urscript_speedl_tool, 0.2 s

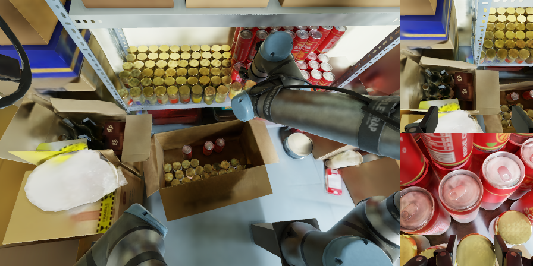R 257 570 518, 15 89 43, 94 0 -34, 49. L -327 233 199, -6 87 49, 99 1 10, 87. Camera 1026, 4 91 42, 100 -4 0

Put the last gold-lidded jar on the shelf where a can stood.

speedl(in_tool([0.013, -0.018, 0.027, 0.00, 0.00, 0.00]), a=5) # right
rq_move(167) # right
speedl(in_tool([0.000, 0.000, 0.000, 0.00, 0.00, 0.00]), a=5) # left
rq_move(1) # left
